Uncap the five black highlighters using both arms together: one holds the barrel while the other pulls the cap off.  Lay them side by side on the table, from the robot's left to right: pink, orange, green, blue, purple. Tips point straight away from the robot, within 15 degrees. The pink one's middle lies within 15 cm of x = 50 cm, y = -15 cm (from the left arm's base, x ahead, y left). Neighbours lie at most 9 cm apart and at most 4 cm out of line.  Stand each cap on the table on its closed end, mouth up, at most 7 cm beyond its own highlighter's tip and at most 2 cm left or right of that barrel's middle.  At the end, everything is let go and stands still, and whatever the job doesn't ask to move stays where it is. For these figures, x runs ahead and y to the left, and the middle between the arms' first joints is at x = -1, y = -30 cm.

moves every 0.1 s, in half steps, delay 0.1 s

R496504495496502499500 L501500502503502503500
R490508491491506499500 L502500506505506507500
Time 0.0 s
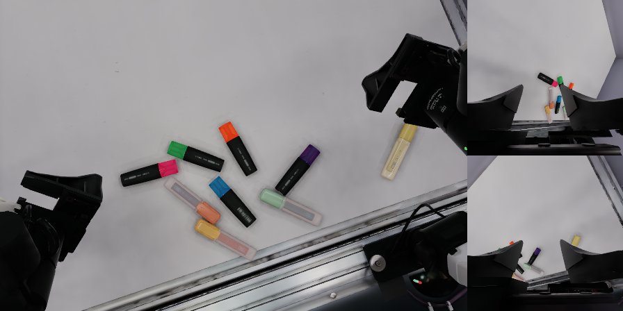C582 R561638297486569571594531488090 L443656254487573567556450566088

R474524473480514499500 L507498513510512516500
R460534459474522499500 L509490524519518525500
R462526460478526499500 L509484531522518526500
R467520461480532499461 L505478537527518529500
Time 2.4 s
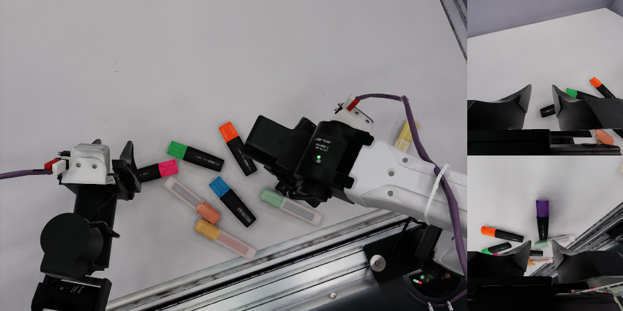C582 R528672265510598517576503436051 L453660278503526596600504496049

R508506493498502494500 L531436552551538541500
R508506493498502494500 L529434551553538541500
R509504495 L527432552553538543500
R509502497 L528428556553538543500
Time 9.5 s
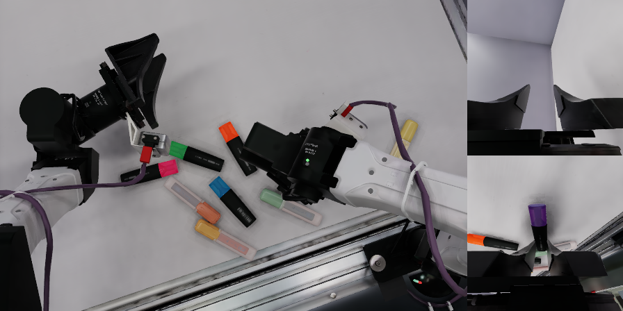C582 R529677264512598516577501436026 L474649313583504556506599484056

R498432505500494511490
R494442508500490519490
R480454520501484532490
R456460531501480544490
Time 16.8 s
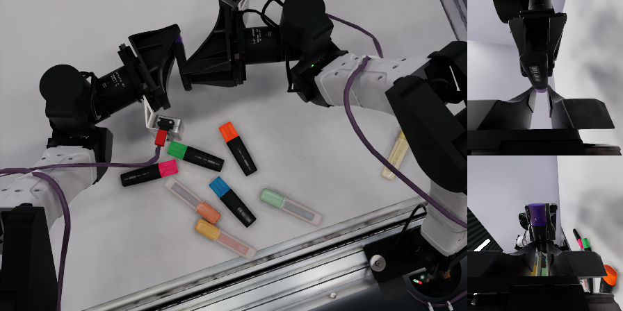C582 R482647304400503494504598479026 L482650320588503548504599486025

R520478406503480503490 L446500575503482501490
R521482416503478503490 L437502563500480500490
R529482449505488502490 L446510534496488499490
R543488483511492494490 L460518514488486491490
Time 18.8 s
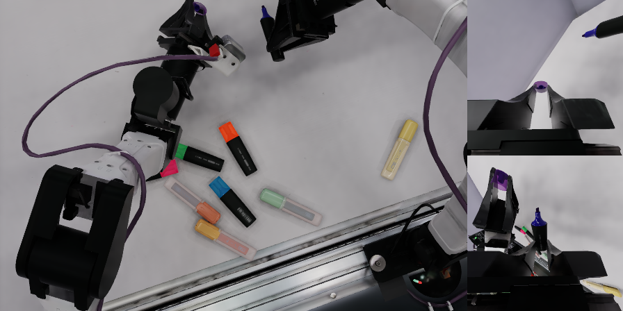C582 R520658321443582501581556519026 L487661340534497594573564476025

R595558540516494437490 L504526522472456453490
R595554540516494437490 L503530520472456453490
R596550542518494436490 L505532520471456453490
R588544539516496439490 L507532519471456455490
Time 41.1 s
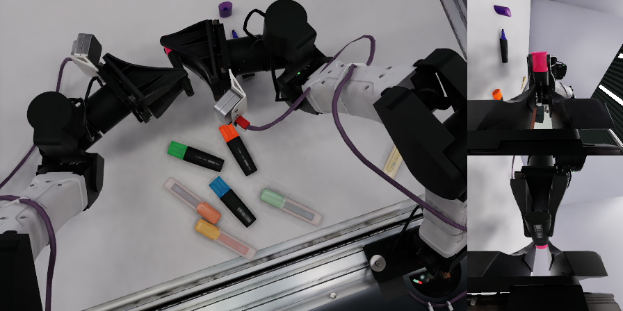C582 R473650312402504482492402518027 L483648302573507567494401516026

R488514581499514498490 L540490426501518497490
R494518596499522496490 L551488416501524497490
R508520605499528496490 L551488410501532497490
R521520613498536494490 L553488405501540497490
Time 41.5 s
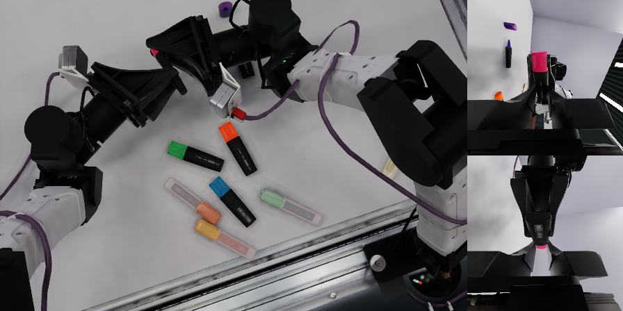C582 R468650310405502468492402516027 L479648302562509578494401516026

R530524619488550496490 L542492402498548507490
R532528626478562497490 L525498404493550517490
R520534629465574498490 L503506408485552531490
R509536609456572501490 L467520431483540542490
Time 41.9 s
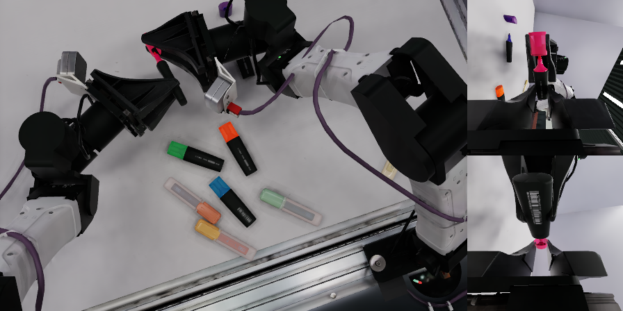C582 R468651316403502477493402521026 L481645295569512571500401516026

R483526547453554506490 L432542463476524551490
R462518507453542510490 L419554480473516554490
R458520496452538513490 L422560477471514555490
R464526500450540514490 L425560467469514556490
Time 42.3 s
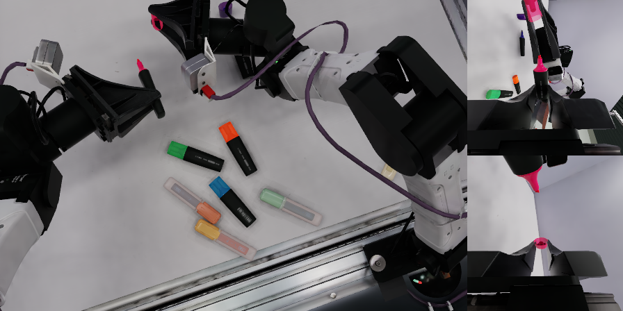C582 R465654326400498507504410543026 L470646293570535563528406520026

R469530509450542514490 L422558466469512556490
R472526512450542514490 L416554468470510558490
R468516511452542515490 L411556470470508558490
R466506512453542517490 L409564471467508556490
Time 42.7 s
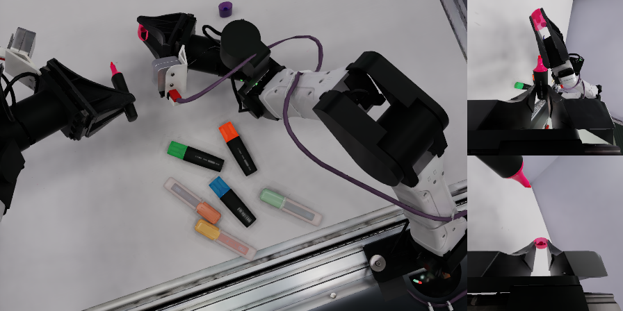C582 R460660325403499523515421560026 L460648292561554558550417525026

R465506515455542516490 L409572471465506557490
R466516512452542513490 L406572470465506557490
R468528511449540512490 L406566470465506557490
R469536509448540510490 L403558473467506556490
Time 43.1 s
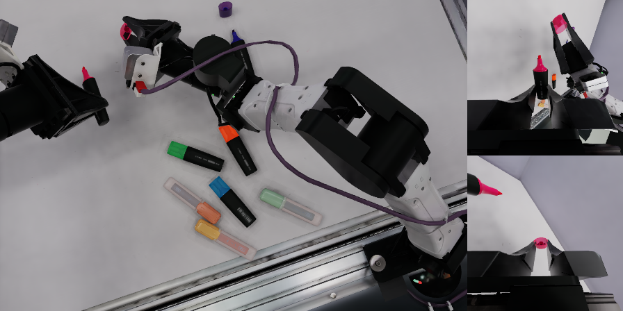C582 R453659326409498541533436570026 L447653291543574551572437530026

R469536509448540510490 L400554476469504556490
R469538509448540510490 L400554476470504558490
R469536507448540510490 L400552476470502558490
R470538504448540508490 L399550479470502558490
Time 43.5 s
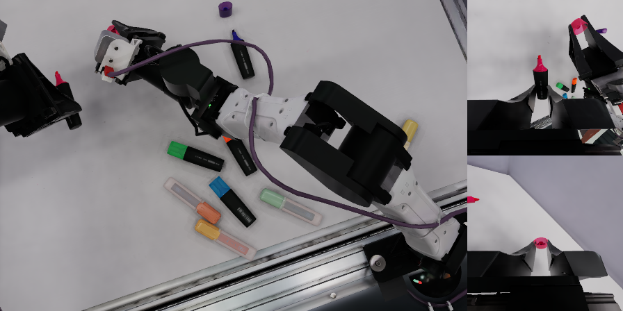C582 R446662326417504556549455575026 L434657290522587544586462533026

R471540502448540508490 L408544480471502555490
R471542502448540508490 L417540481472502552490
R472546499447540506490 L440534481476502540490
R471550497447538506490 L456528484481502530490
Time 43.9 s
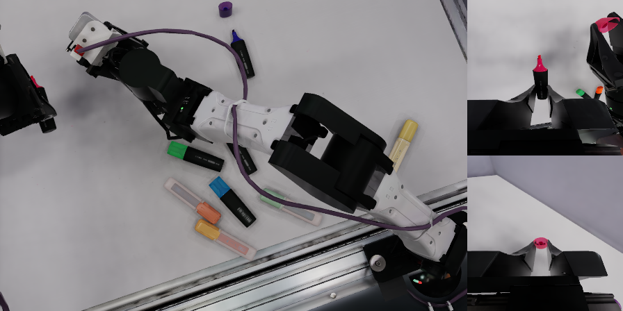C582 R439663327428512568564476572026 L422661289499593536593488534026

R478552497448538504490 L476524487485502518490
R481554494448538504490 L488520491486502509490
R492562494458530500490 L495520493489500504490
R501566491465524498490 L500520494490500501490
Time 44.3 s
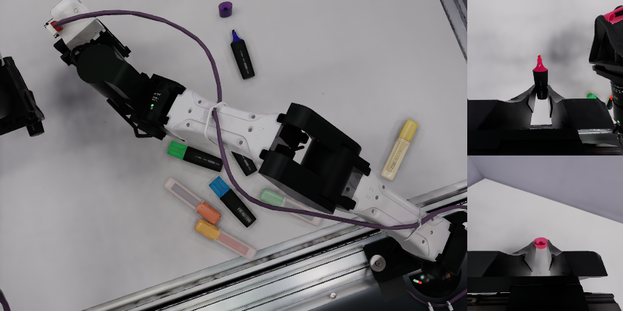C582 R433666328439524576577496564026 L417661287490594533594498534026

R509568490475516494490 L502522493490500501490
R510554492483510493490 L502522495489500500490
R506538494490506495490 L502520495491500499490
R502524493495504498490 L502514495493500498490
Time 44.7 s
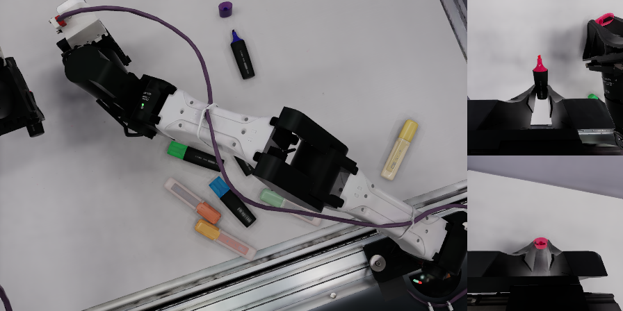C582 R434675327446535577582502557026 L417663287489595530594500534026

R499516496 L501504496
R496518495
R496518495 L500496500
R496514495 L501496502
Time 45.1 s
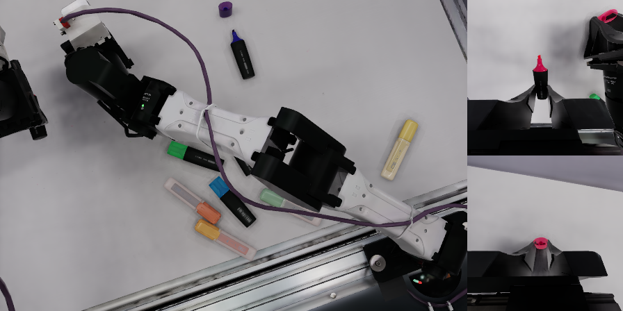C582 R435677327447536577583503556026 L417664286489595528594500534026

R494508496 L501496502
R494502496
R494502496
R494502496
R494502496
R494502496
R494502496
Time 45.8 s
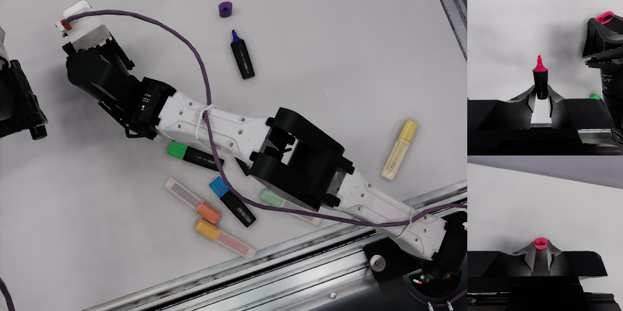C582 R435678327448536577583502555026 L417664286489595528594500534026

R494502496
R497502497
hold
hold
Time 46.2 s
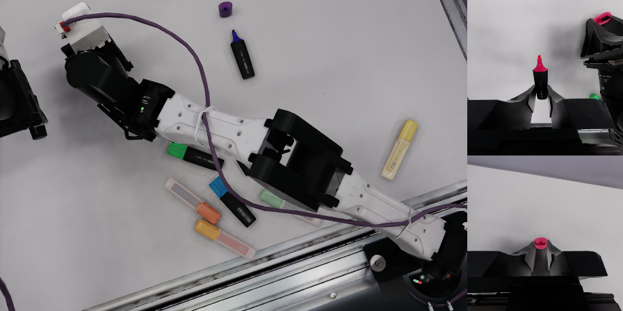C582 R434678327447535577583503555026 L418664286489595528594500534026

hold
hold
R500502500500498500526
R500502500500498500526
R500502500500498500522
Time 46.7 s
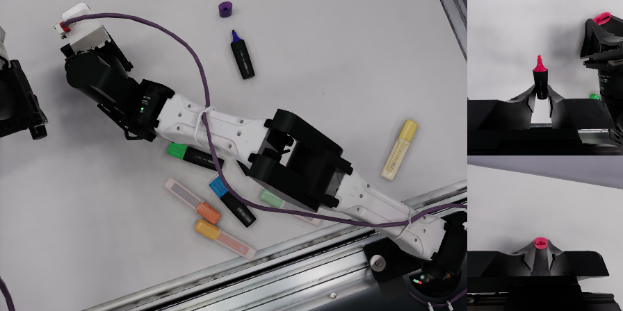C582 R434678327447535577583503555038 L418664286489595528594500534026

hold
R500490500
R502476499
R502448499
R502418499
R502400499
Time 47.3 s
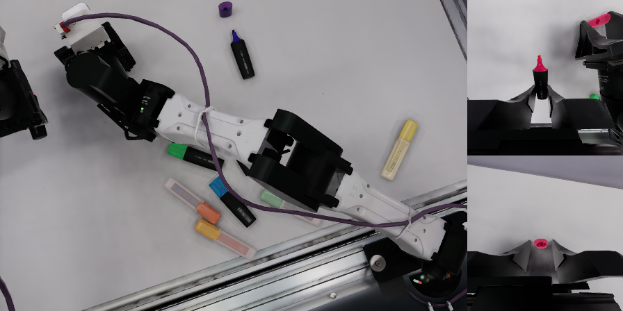C582 R434679327447536577583502556051 L418664286489595528594500534026

R511372490497494497500
R519350481494490496500
R517354483497490499500
R535374468494486496500
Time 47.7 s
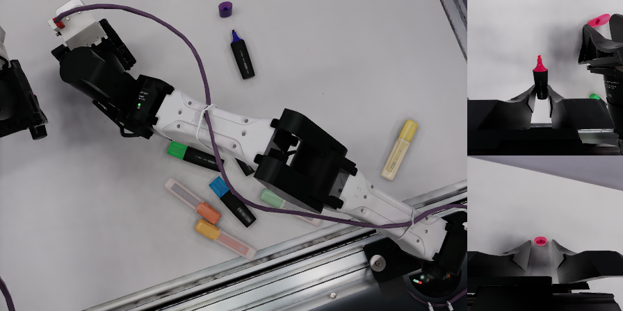C582 R435670325447540574581501558051 L418664286489595528594500534026

R555420453489482487500
R570466441486480478500
R572476434485478476500
R571472432486476478500
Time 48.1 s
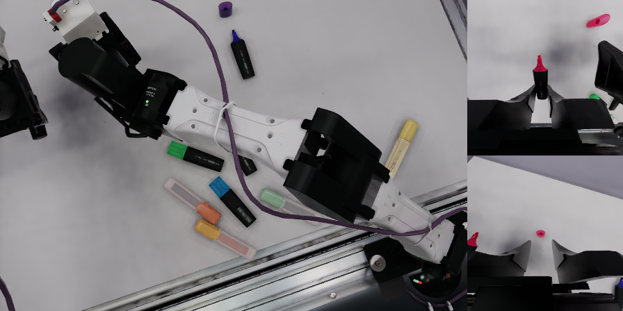C582 R441665319444547569578500563051 L418664286489595528594500534026

R573464431484474480500
R574458429485474482500 L505500502
R574458427485474482500 L510502503
R576464426485474482500 L513504506
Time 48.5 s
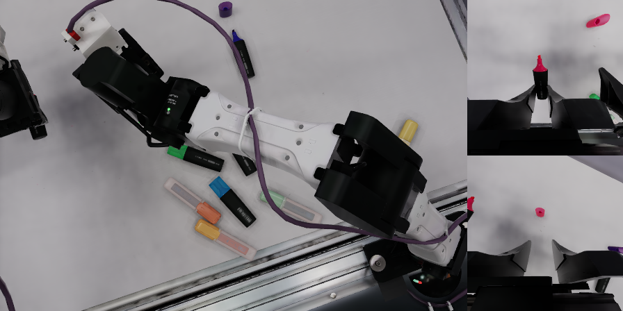C582 R451666309444559558570497571051 L418664287489595528594500534026

R577474424484474480500 L532512512
R578484421484472478500 L549522519
R579488419484472478500 L562530525501498502490
R580490416484472478500 L571540526
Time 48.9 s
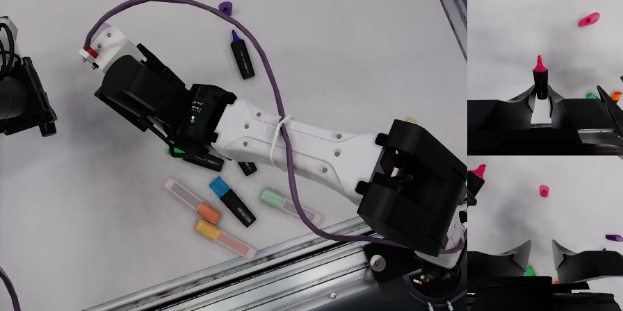C582 R461666300444568547562497578051 L423664288490595530595500532026

R582490415483472476500 L573550525
R583490417483472476500 L570562524496494499490
R584494419483472476500 L565572521494492500490
R582500422483474476500 L555574518492492501490
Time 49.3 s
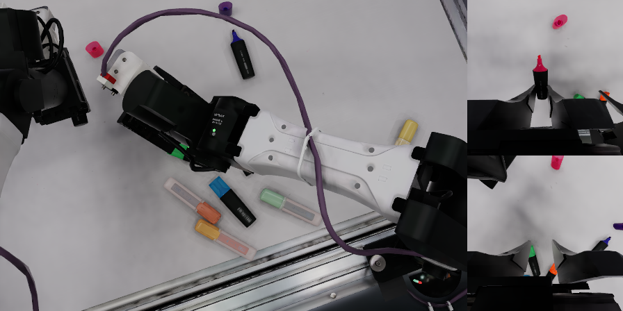C582 R472668288447578534552498586051 L438666293491594533596499529026

R576502428484476478500 L544566516492492501490
R561498440487480481500 L528554513494492502490
R556496448488480483500 L515554512496492501490
R550496457488482485500 L506554511496492501490
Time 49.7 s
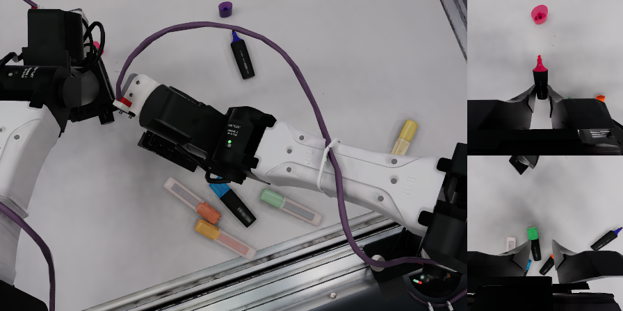C582 R479670281451584525544499590051 L444671295491595531596499529026

R548494462491482486500 L503558509496492501490
R545492465491484486500 L503564503492494503490
R538490469492488490500 L504560499492494503490
R533486473493490492500 L500560494492496503490
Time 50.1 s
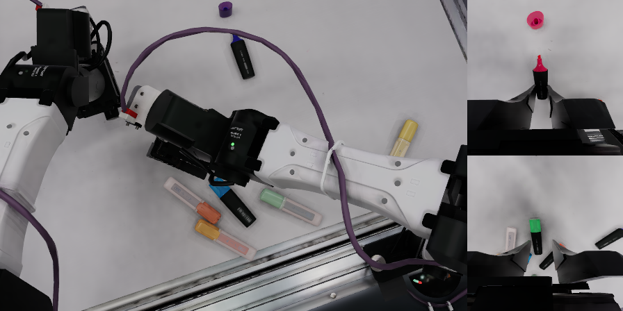C582 R483672277455587518538501592051 L446673297491594533595499530026

R529484479495492493500 L497560491491496503490
R527484480496492495500 L493566487491496503490
R526482482496494495500 L494572483488496502490
R524482483497494497500 L494572479486496503490
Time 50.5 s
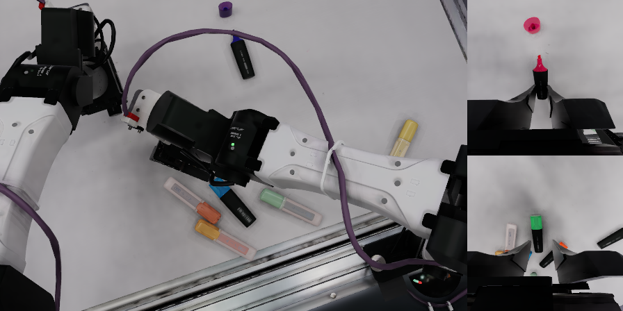C582 R484673276456588516537501593051 L446674299491593536595498530026

R524482483497496497500 L494570477486496503490
R522482486 L494566477486496503490
R522480486 L494562477486496503490
R521480486 L494558477486496503490
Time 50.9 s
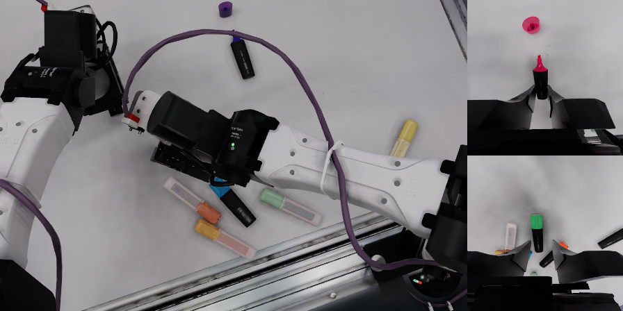C582 R484673276456589516537502593051 L446675300491593536595498530026

R519482487 L493558475485496501490
R512488492 L495558474484496502490
R509498495 L496554476485496501490
R505508496 L496536482490496501490
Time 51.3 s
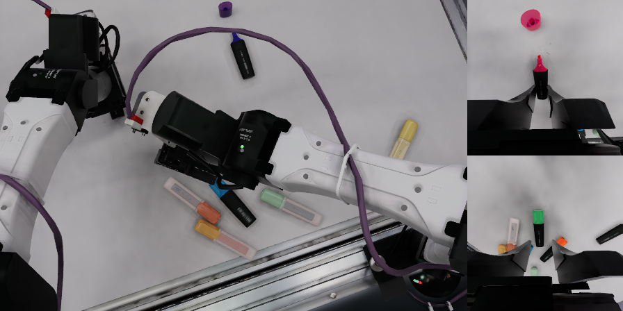C582 R486669275456588515535502593051 L446680298490594533595499531026

R504508499 L497512491
R500506500 L497498499
R498504501 L497498497
R498504501 L499498496
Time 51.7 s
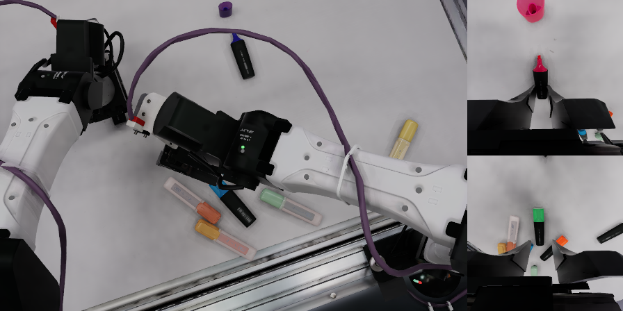C582 R487670274457589514535502594051 L446683297489595530595500532026

R498504501 L499498496
R498504501 L499498496
R498504501 L499498496
R498504501 L499498496
R498504501 L499498496
R498504501 L499498496
R499504503 L499498496
R497504503 L499498496
R499504503 L499498496
R499504503 L499498496
R499504503 L499498496
R499502503 L499498496
R497502503
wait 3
R498496501
